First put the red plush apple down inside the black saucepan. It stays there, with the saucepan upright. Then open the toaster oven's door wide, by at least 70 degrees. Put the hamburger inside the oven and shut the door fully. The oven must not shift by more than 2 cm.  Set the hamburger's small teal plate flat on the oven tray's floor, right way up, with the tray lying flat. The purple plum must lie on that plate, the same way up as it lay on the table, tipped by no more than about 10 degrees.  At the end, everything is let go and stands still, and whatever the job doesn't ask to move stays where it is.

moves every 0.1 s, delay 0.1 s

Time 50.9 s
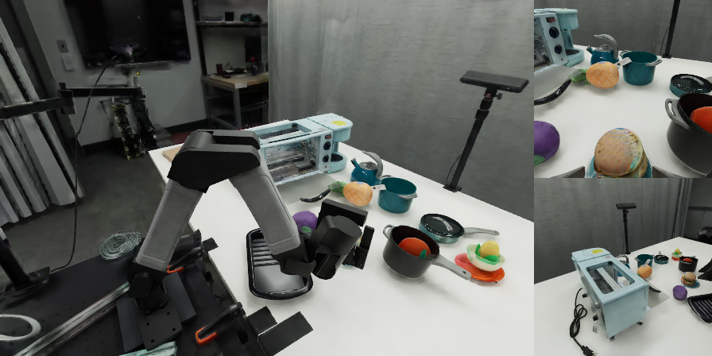C528 R549624388551521584585504448074

R518493514503503495500
R521490510502504494500
R520491508501504495500
R518495509501503497500
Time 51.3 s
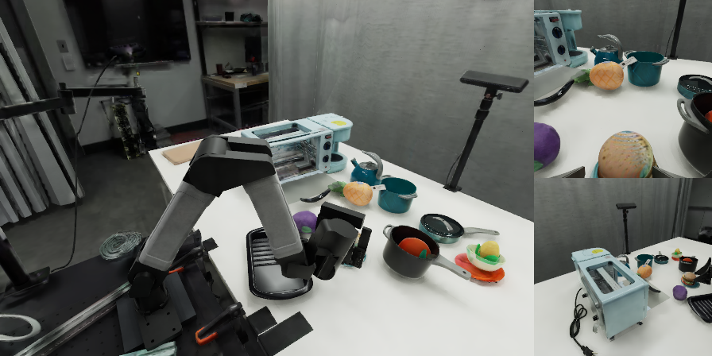C528 R550625391551519584585503448074

R516496509501503498500
R517496509501503498500
R515495509501503498500
R515496509501503498500
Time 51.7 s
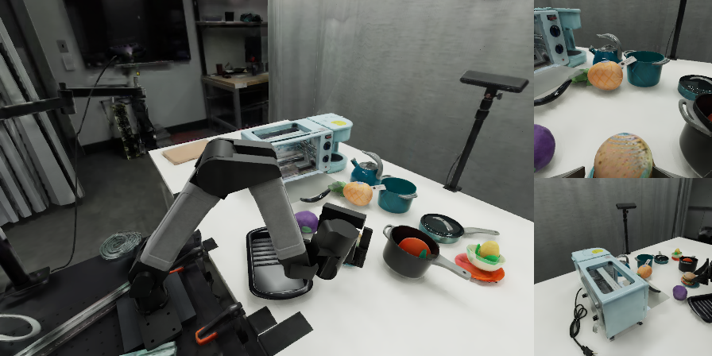C528 R552627393551518584585503448074

R515497509501503498500
R515497509501503498500
R513495507501503499500
R512493506501503498500
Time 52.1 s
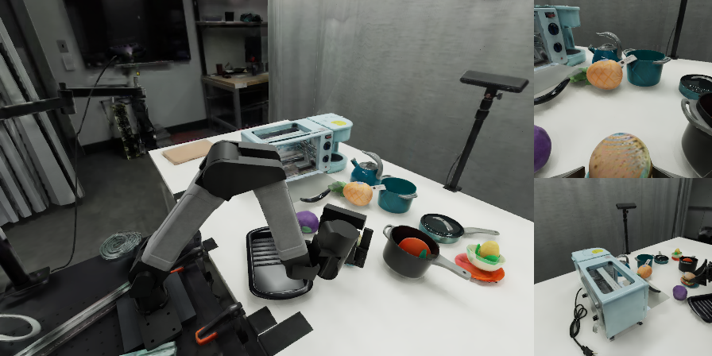C528 R552628394551519584585503448074

R512491505501503498500
R512491505501503498500
R512492505501503499500
R512492505501503499500
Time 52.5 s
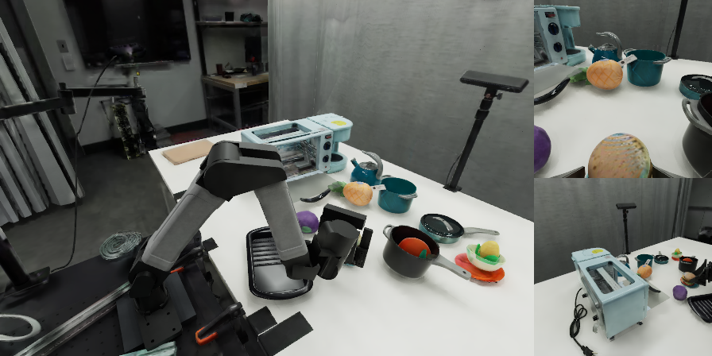C528 R553628394551518584585502448074

R510493504501503499500
R506497501
R502500500
hold
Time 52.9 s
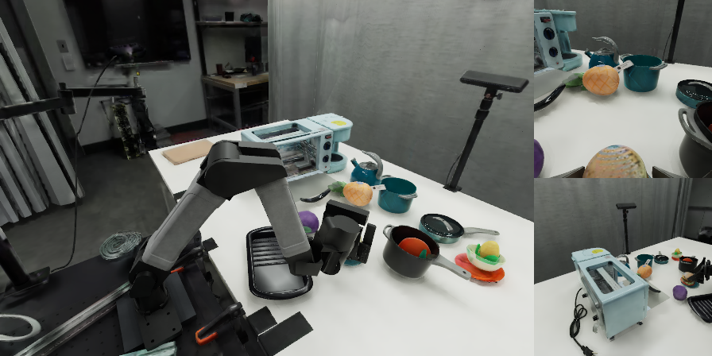C528 R555626395553517583584502446074

hold
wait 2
R499501500
R499502501
R499502501
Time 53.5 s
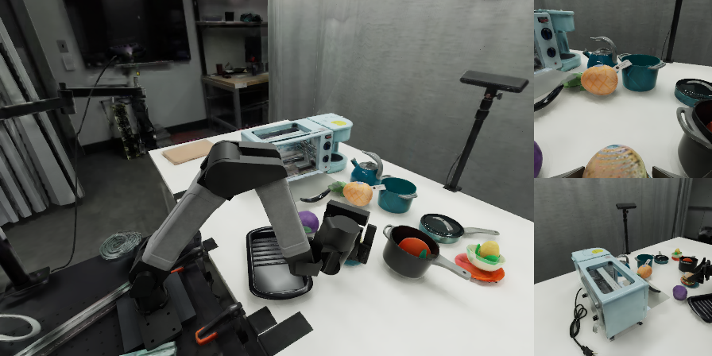C528 R555626395553517583584502446074

R498502500
R498500500500499500492
R499500500500499499492
R498500500500499500483
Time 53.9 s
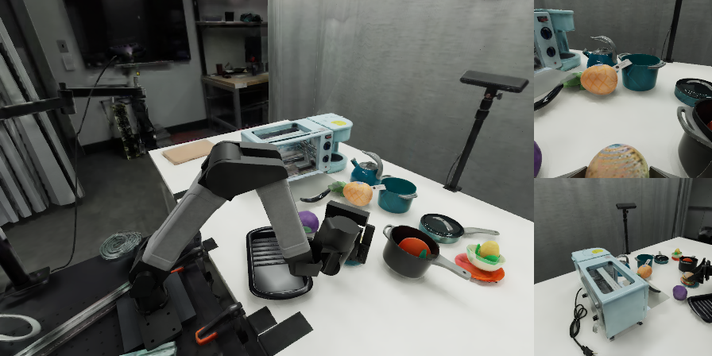C528 R555627395554517583584502445066

R499500500500500500483
R499500500500500500483
R499500500500500500485
R499500500500500500492
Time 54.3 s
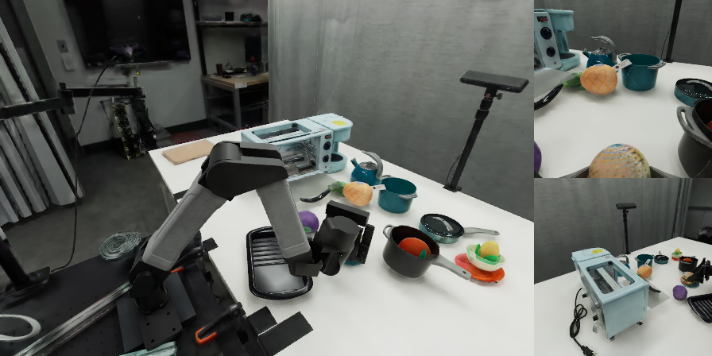C528 R555627395554517583584502445061

R499500500500500500492
R500486500500500500492
R500473500
R496459508500497500490
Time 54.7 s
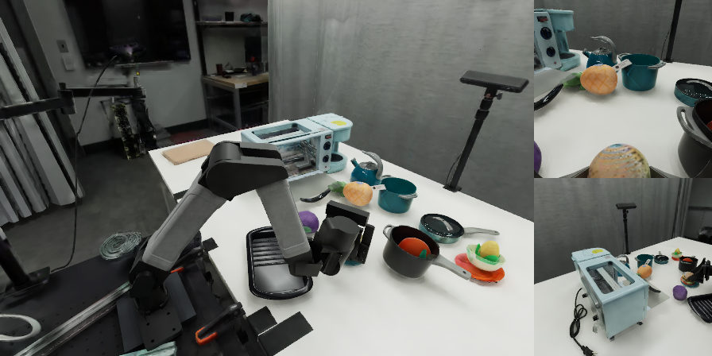C528 R555627395554517583584502445061

R493445517501494500490
R486438533502487499490
R480441545503482499490
R476453548503480501490
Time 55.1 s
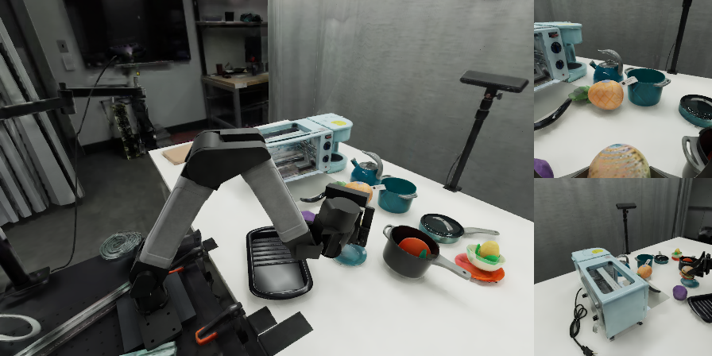C528 R554612403548514587587500452061

R474462545502481503490
R475469538502483504490
R475474537502483504490
R475477539503482502490
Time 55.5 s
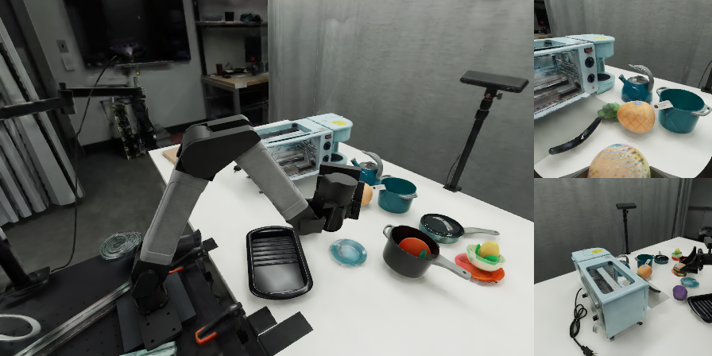C528 R548607416533514593594502466061

R477479537503483501490
R476483539503481502490
R476490539503480503490
R479496534502481504490
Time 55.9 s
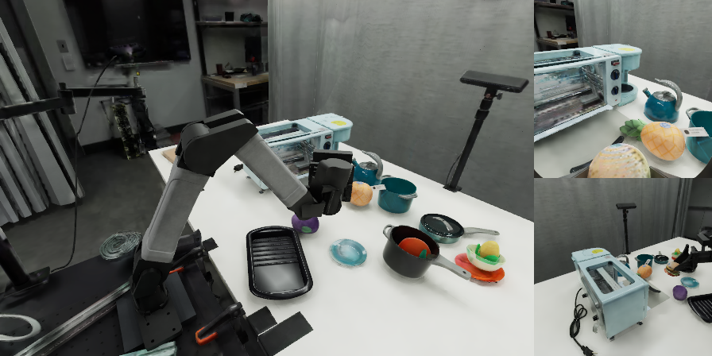C528 R543600429518509598598499482061

R476504535501482506490
R475506536500483506490
R476505535500484506490
R476504537500483505490
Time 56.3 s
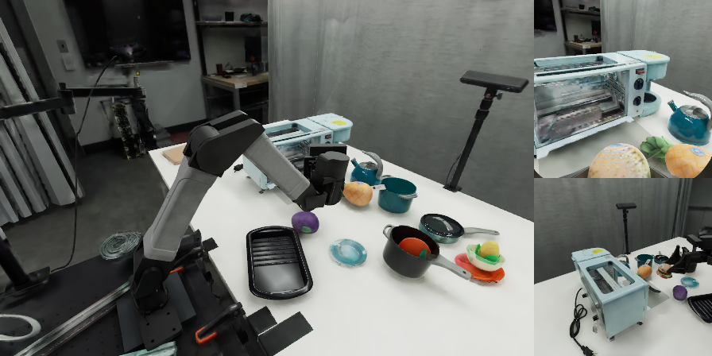C528 R537602441503508600600499497061

R476504537501482505490
R478504533501483505490
R477508533500483505490
R477509533500483504490
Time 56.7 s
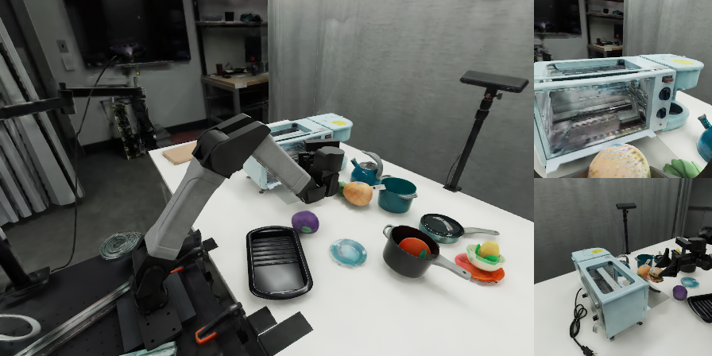C528 R532603453488506599599500512061

R478509532500483504490
R482507521500487504490
R483508516499488505490
R486507513499490505490
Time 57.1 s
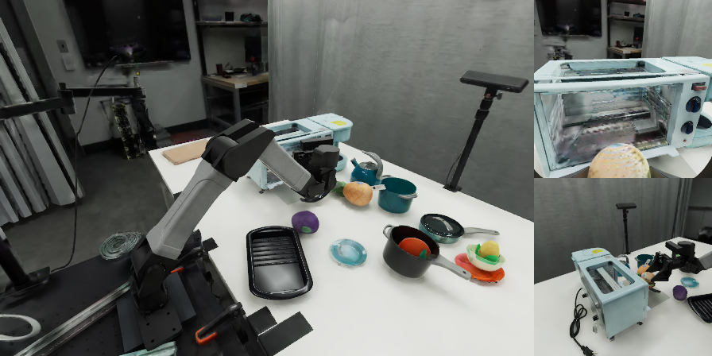C528 R526606462476504597597500524061

R489506514500490503490
R489505512499491503490
R488505511499491503490
R488503509499492503490
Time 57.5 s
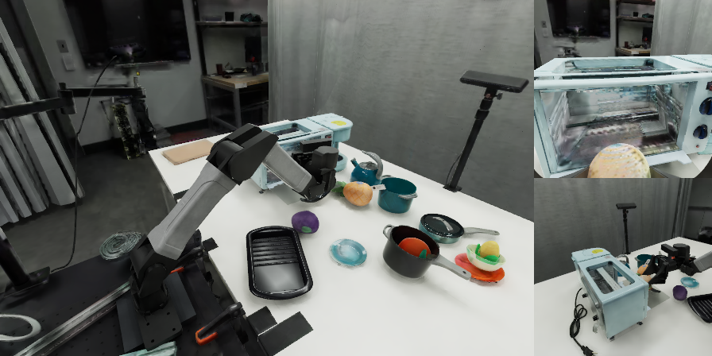C528 R525608466471503596596500529061

R490503507499492503490
R491505506499493504490
R491505506499493504490
R491505506499493503490
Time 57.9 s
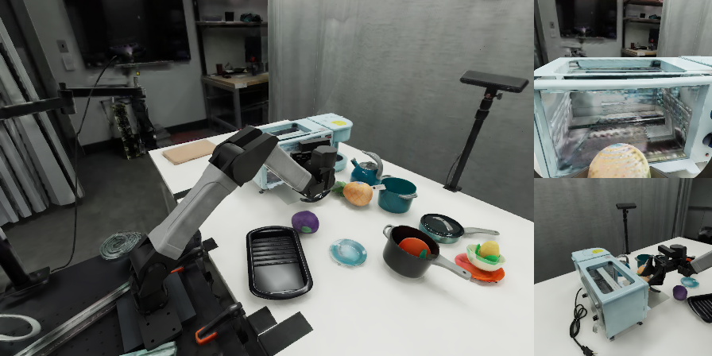C528 R524609469467503594595500533061

R492501504499494502490
R493498502499495502490
R495497500499496502490
R495498500499496502490
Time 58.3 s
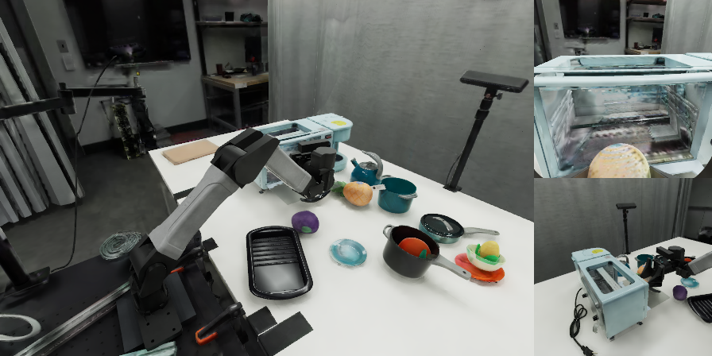C528 R523610470466503594594501534061

R495498500499496502490
R496498500499496502490
R496499500499497502490
R496502499498498502490
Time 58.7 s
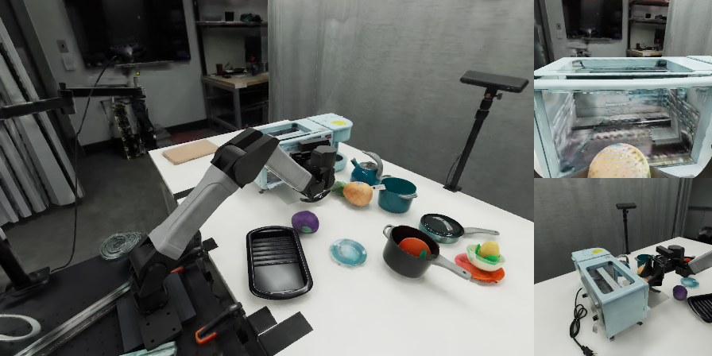C528 R523609470464502593593500536061

R497504499498499503490
R498504499
hold
hold
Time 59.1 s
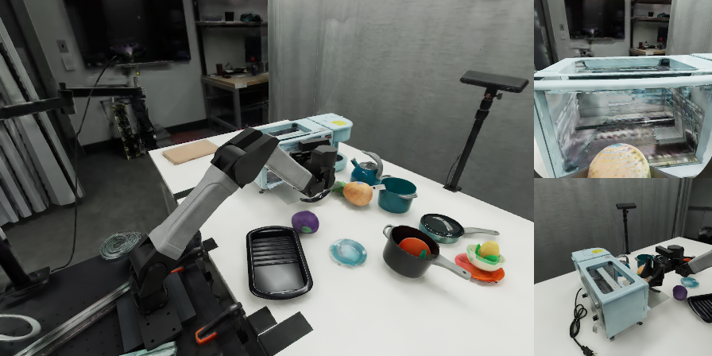C528 R522609470462503593593502538061

hold
R496504511
R492506521
R489506531
R488505535
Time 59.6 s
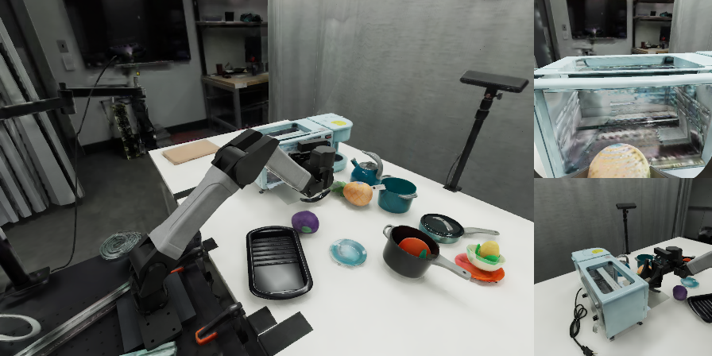C528 R519612474459503591591503541061

R493503533500503499490
R498501530500505499490
R506500518500506499490
R507501516500507500490
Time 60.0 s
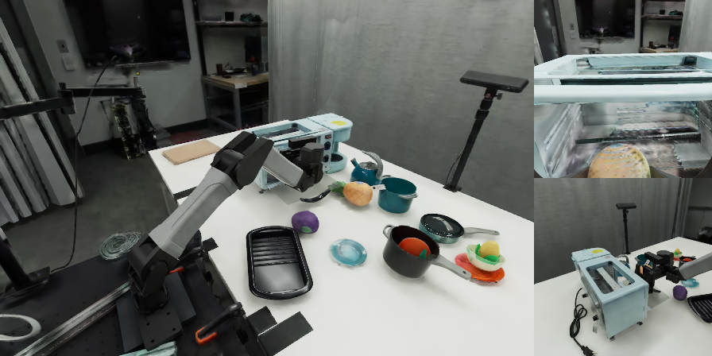C528 R513613484457503590590503543061

R507501515500506500490
R506501516500506500490
R504500513500505500490
R502500512500505500490
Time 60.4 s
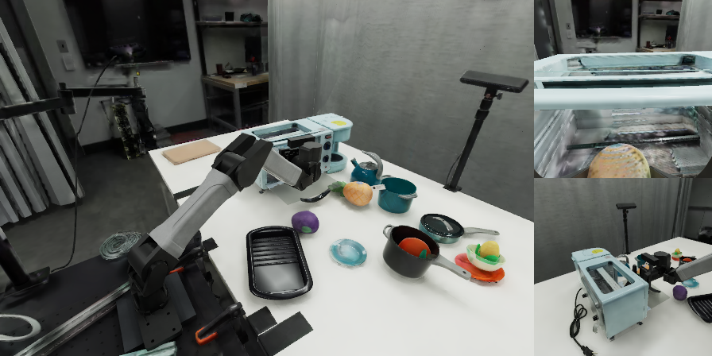C528 R512614487458503591591503542061

R504500511500505499490
R506501511500505499490
R507500508500505499490
R507501508501505499490
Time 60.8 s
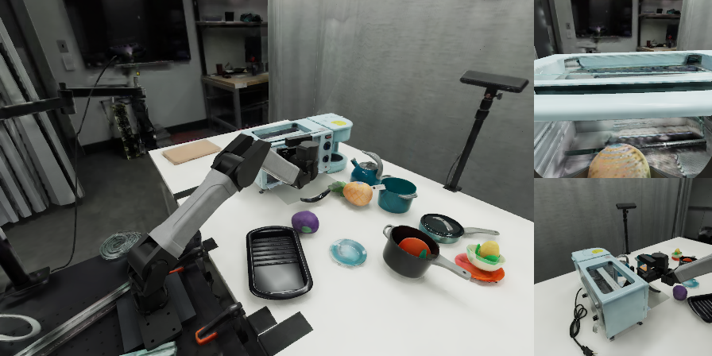C528 R511614490458503591591503542061

R506501508501504499490
R506501509501504499490
R506500508501504499490
R506499506501505499490
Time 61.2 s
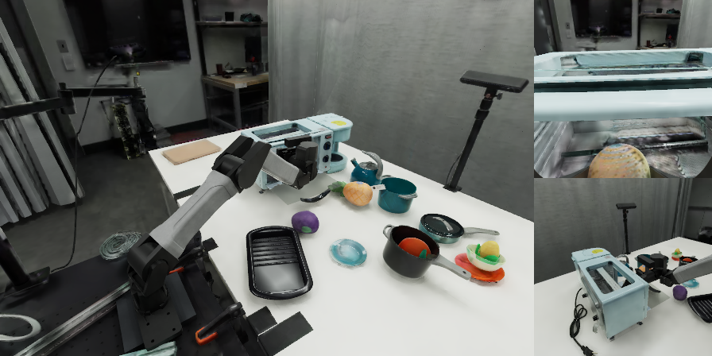C528 R511615491458503591591503542061

R507499504500505499490
R507499503500505499490
R507499503500505499514
R507499503500505499514
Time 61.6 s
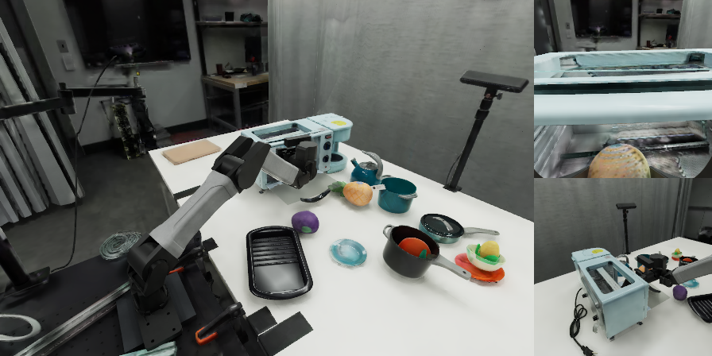C528 R511615492458503591591503541063

R507499502500504499511
R504499501
R502499500
R501498500
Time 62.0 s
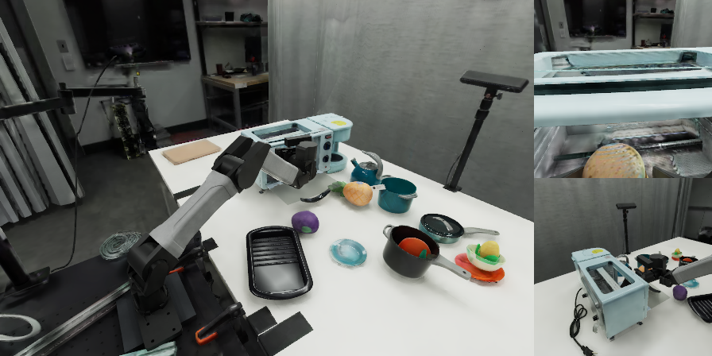C528 R512616492462504592592503538074

R501498500
hold
R500498500
R500497500
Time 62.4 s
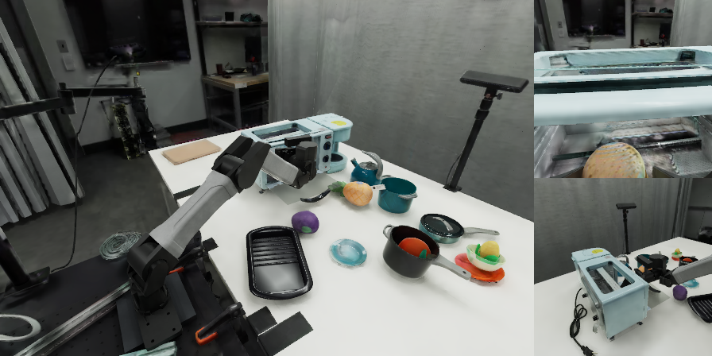C528 R512616492462504592592503538074

R500497500
R500497500
R500497500
R500497500
R500498500
R500497500
R500498500
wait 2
R501498500
R503495499503500501500
R505492497505501502500
R504489496506501502500
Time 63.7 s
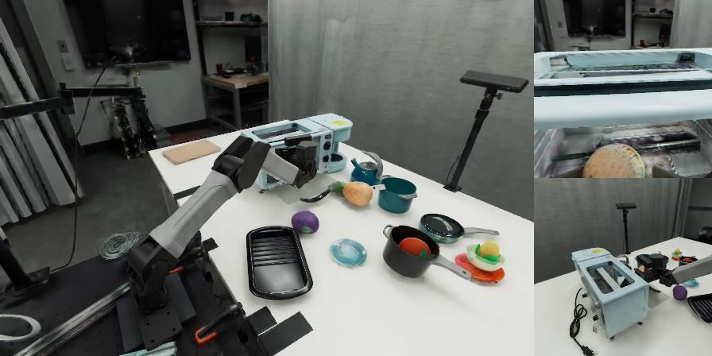C528 R512615493462503592593503538074

R503488495507500502500
R505490488505500502500
R507491482502500501500
R511495470498500500500
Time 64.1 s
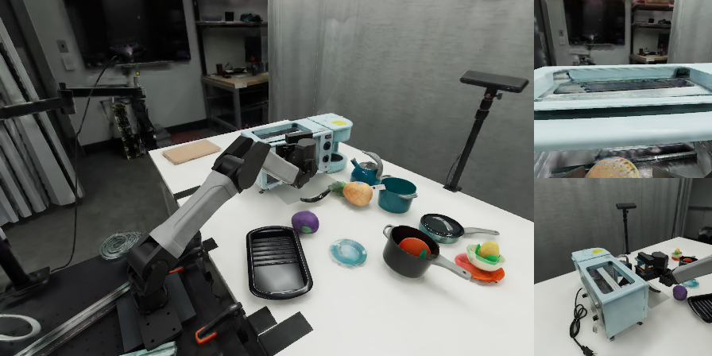C528 R514611492463498593593502537074

R512493461495499500500
R508480458498503502500
R504469458501507504500
R496464461504512508500
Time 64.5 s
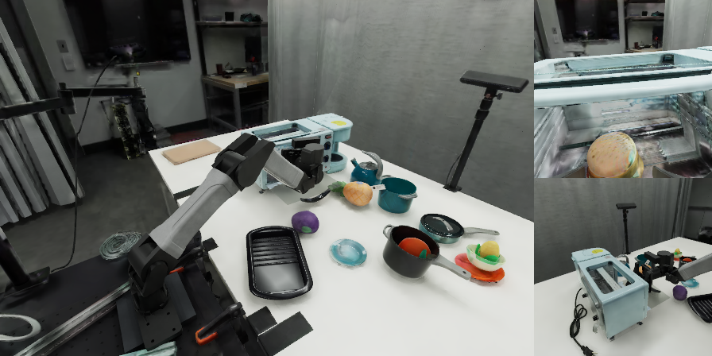C528 R518612480467502595594509532074

R493460466508516511500
R494461468510519512500
R498462466511522513500
R502465462512524513500
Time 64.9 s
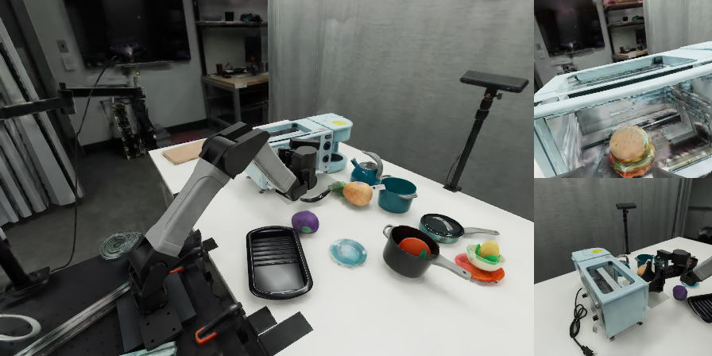C528 R513607470482498598596523518074

R504468459512525513500
R504471457513525513500
R503473457513525513500
R502474456513524513500
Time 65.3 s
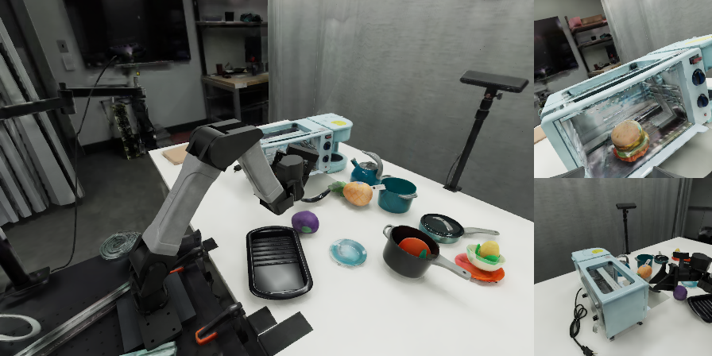C528 R512606457506494600593538496074

R502474456513524513500
R502476461513524513500
R501479467513524513500
R502481476513524513500
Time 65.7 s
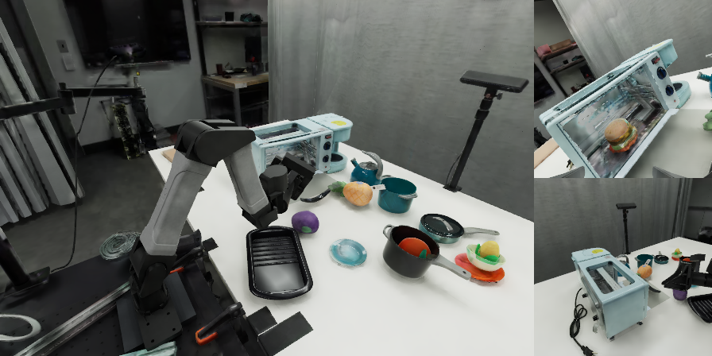C528 R512605446530492595583552478074

R503483483513525514500
R503484488513525514500
R502486490513525515500
R504488488512525515500
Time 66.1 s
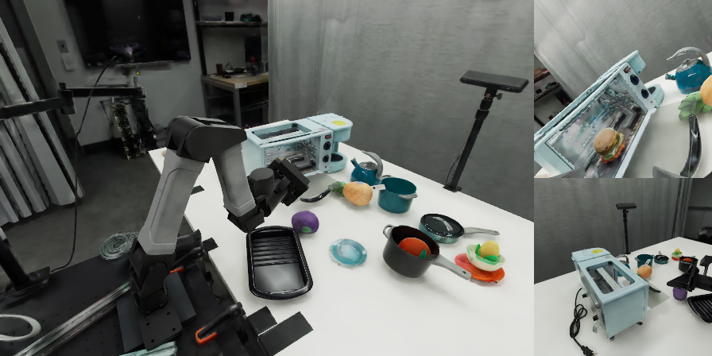C528 R512605443552494585567565464074

R506489486512526516500
R506490485512526516500
R505495485511526518500
R504503485509526520500
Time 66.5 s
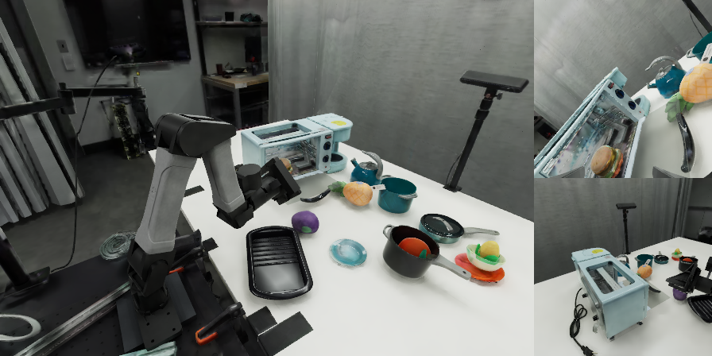C528 R513602443570494571550576458074

R504509484508526521500
R504513483507526522500
R504514482507526522500
R504513483507527522500
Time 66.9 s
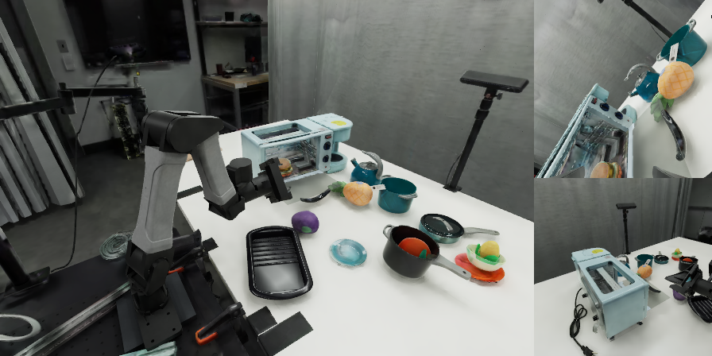C528 R513604442584505554525585454074

R505510485507527520500
R505507487508527520500
R505506486508527519500
R504508485508527519500
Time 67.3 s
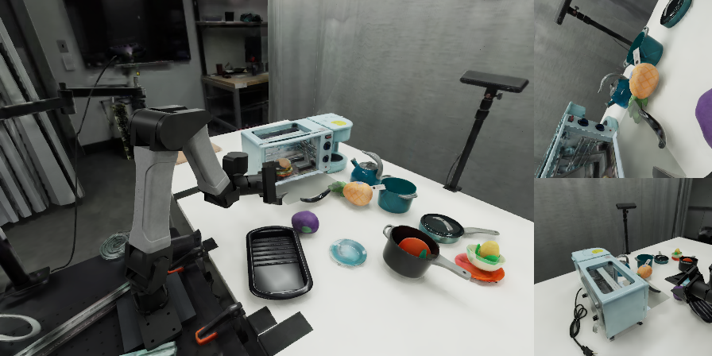C528 R513606441592519534498590455074

R503511484507526520500
R501517484506524518500
R499522483505521516500
R498525483503515511500
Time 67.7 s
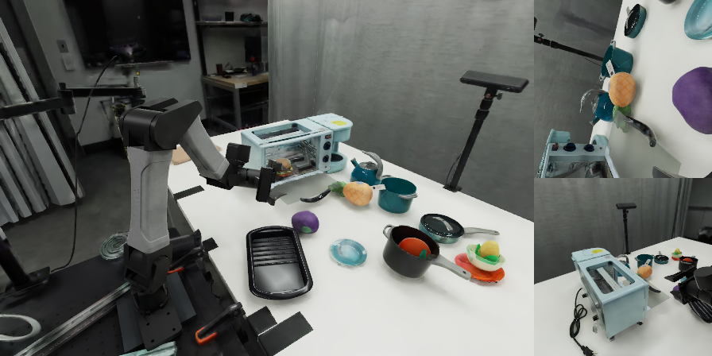C528 R515609440593533516475590464074

R497526485501510507500
R498525489500506504500
R498524492500504502500
R498522494500503502500
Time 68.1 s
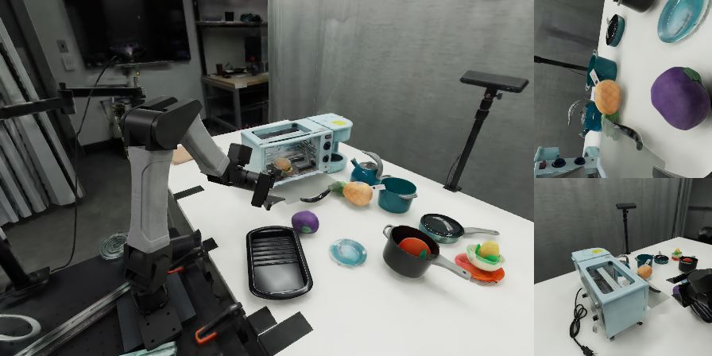C528 R515613438592537510468589467074

R498520494
R498518495
R498517495
R498514496
